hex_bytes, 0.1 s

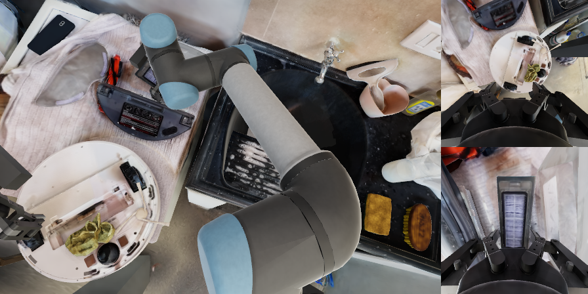R -69 778 378, 2 100 3, 53 -4 84, 74. L -289 499 15, -1 100 -1, 76 0 -65, 85. Camera 935, 11 97 24, 99 -12 0

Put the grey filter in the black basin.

8008008008008008009A4800800800800800800002
